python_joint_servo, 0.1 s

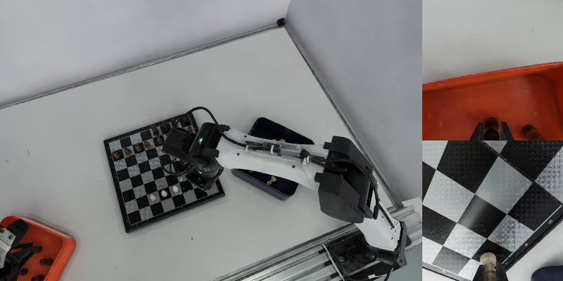R joints 46 133 110 -65 0 12, 315 -71 45, 2 2 -100, 56 -83 0, 10. L joints 18 92 43 -28 32 64, 299 407 45, 34 -44 -83, -78 -63 1, 14. Camera 127 -12 771, 36 -14 -92, -36 -93 0
right.servo_j([0.806, 2.324, 1.925, -1.140, 0.007, 0.214])
right.gripper.move(0.010)
left.servo_j([0.318, 1.599, 0.758, -0.487, 0.557, 1.123])
left.gripper.move(0.014)

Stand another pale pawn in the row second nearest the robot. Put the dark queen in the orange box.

right.servo_j([0.806, 2.313, 1.914, -1.128, 0.009, 0.211])
right.gripper.move(0.000)
left.servo_j([0.317, 1.597, 0.761, -0.482, 0.553, 1.121])
left.gripper.move(0.000)
